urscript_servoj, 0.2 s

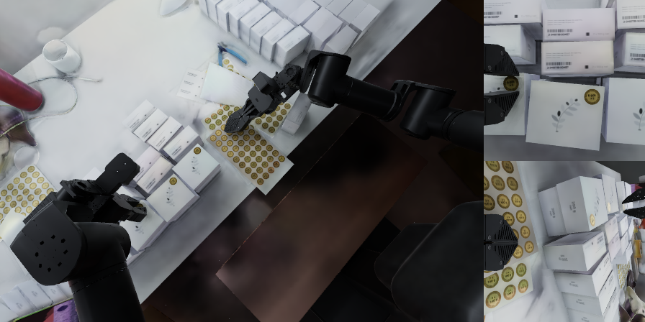R joints -35 -17 33 -78 -9 29 56, 556 49 23, 18 83 -53, 97 -25 -6, 0. L joints -95 54 -96 -70 5 23 -85, 544 396 114, 0 0 -100, -100 -9 0, 20. Camera 341 207 763, 15 -15 -98, -70 -71 0
servoj([-0.6092, -0.3007, 0.5725, -1.3601, -0.1495, 0.5077, 0.9825]) # right
rq_move(255) # right
servoj([-1.6509, 0.9409, -1.6715, -1.2288, 0.0814, 0.4020, -1.4816]) # left
rq_move(207) # left

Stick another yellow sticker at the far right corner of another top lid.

servoj([-1.6387, 0.9387, -1.6727, -1.2243, 0.0829, 0.4000, -1.4689]) # left
rq_move(220) # left
